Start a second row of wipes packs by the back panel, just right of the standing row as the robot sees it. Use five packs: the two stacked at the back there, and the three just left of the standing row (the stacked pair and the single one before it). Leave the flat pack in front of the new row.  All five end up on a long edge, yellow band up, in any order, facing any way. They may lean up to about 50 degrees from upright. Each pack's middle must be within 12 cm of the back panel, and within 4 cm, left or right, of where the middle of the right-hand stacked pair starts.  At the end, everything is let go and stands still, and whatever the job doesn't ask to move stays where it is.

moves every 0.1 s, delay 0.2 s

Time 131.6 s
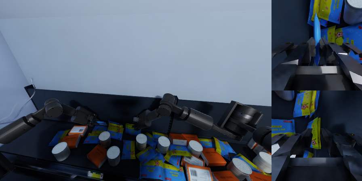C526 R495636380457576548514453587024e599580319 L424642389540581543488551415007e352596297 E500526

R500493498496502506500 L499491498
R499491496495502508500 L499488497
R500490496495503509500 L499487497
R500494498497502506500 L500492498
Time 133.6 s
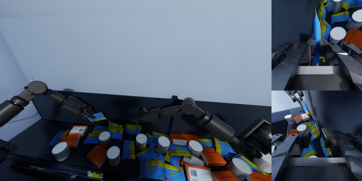C526 R493614372422552536546508588029e619595310 L425619381560576525507525404007e350583301 E500526

R498491494495503509500 L504491494492498492500
R497489493494503511500 L505490493491497491500
R498491495495503509500 L504492494492498492500
R497492494495503509500 L504492493492498492500
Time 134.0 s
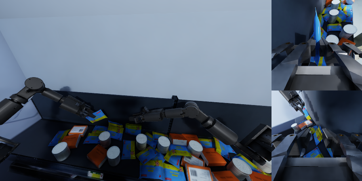C526 R492609369417542536548523585032e621600307 L427615378569570517513511402007e351583302 E500526

R496491493494503511500 L506491492491498491500
R497492494494503509500 L505493494493498492500
R496492493494503509505 L505493494492498492500
R495491492494503511505 L506492492491498491500
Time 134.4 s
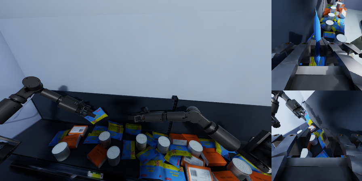C526 R490605366413533536547538580032e622605303 L429610376577562512517497401007e351583302 E500526

R496493493495503509500 L506493493492498492500
R495495492495503509500 L506494493492498492500
R494492491495503511500 L507493493491497491500
R495494492495503509500 L506494494492498492500
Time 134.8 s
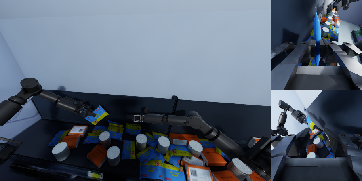C526 R488601363410523538544551574036e622610300 L431607373584553507519483403007e352585301 E500526

R495495492494503509500 L507494493492498492500
R493494491494503511500 L508494492491498491500
R493496492495503510500 L507495493492498492500
R493497491495503509505 L508495494492498492500
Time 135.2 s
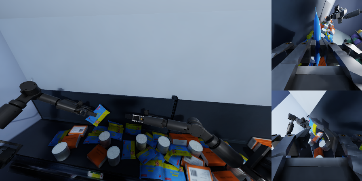C526 R486598360410513541539564566036e621617294 L435604370590543504519468407007e352589300 E500526

R492497490494503510505 L508495493491498491500
R493498492495503509500 L507495493492498491500
R493499491495503510500 L508496494492498492500
R492500490494504511500 L510496493491498491500
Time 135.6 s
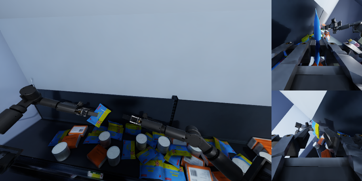C526 R483596356411503545532574559039e616626287 L438602367595531503517454413007e352594297 E500526

R492500492494503510500 L508497494492498492500
R492501491495503510500 L508497494492498492500
R491501490494503511500 L510496494491497491500
R492501492494503509500 L509498495492498492500
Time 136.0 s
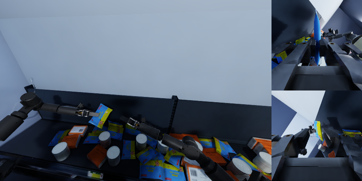C526 R480596352413493549523583551039e609634277 L442600364598519503513442420007e352600294 E500526

R496501496497501504500 L509498494492498491500
Re501500500 L512497494490497490500
L509499495492498492500
L509499495492498492500
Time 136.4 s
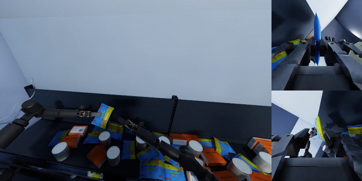C526 R477596349415488552515588545039e603638269 L447598361600504506507429430007e354608289 E500526

L512498495490498491500
L509499496492499492500
L509499496492498492500
L512499496491497491500
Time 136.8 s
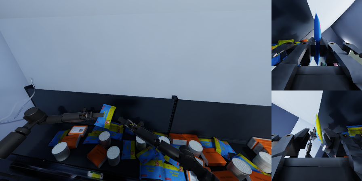C526 R477596349415488552515588545039e604638269 L451597360599492508499421439007e356615283 E500526

L510500496493498492500
R496499502 L508500497493498493500
R492499504 L509500498493498493500
R492498505 L509500498493499493500
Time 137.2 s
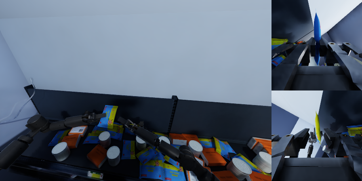C526 R477596349416488552515588545039e603638269 L455596358598483513492416447007e359621279 E500526

R494499505 L507500498494499494500
R494499504 L503500499497499497500
R494499503
R495499503
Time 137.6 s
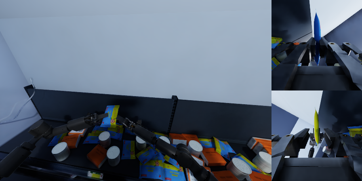C526 R474596352416488552515588544039e600637271 L458596358595475517485412454007e362625275 E500526

R496499503
R496499502
R496500502
R497500502
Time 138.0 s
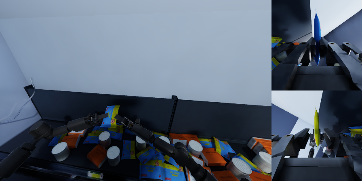C526 R472596353416488552515588544039e598637272 L458596357595475517485412455007e362626275 E500526

R497499501
R497499501
R497500502
R497500502
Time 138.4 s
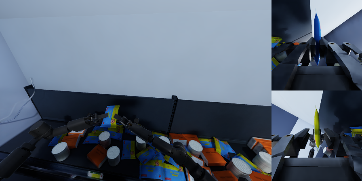C526 R471595354416488552515588544039e597637273 L458596357595475517485412455007e362626275 E500526

R497499501
R497500502
R497500502
R497499502
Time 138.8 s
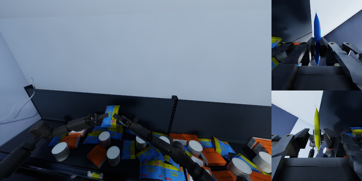C526 R469595354416488552515588545039e596636274 L458596357595475517485412455007e362626275 E500526

R497499502
R497500501
R498500501
hold
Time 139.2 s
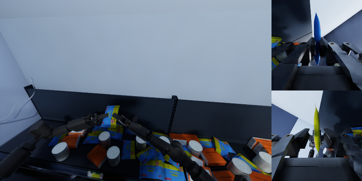C526 R468595355416488552515588544039e595636275 L458596357595475517485412455007e362626275 E500526

hold
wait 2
R500500500500500500495
R500501500500500500495
R500501500500500500495
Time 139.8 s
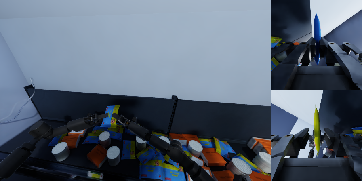C526 R468595355416488552515588545039e594636275 L458596357595475517485412455007e362626275 E500526

R500500500500500500492
R500500500500500500495
R500500500500500500492
R500500500500500500495
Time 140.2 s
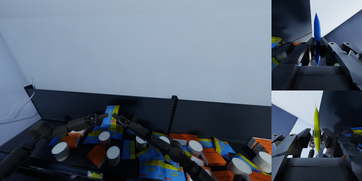C526 R468595355416488552515588545026e594636275 L458596357595475517485412455007e362626275 E500526

R500501500500500500495
hold
hold
hold
